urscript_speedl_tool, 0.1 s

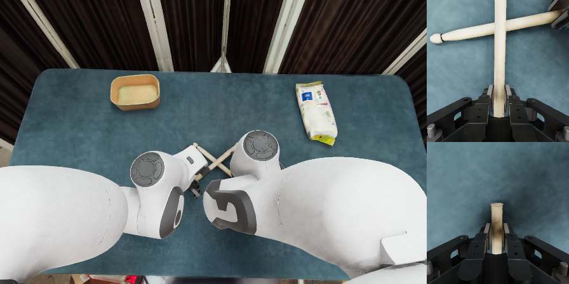R 86 808 194, -3 100 3, -65 0 -76, 16. L -59 808 188, 20 97 16, 62 0 -78, 14. Camera 837, 1 93 37, 100 -1 0

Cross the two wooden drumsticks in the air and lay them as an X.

speedl(in_tool([0.000, 0.000, 0.000, 0.00, 0.00, 0.00]), a=5) # right
rq_move(255) # right
speedl(in_tool([0.000, -0.001, -0.004, 0.00, 0.00, 0.00]), a=5) # left
rq_move(254) # left
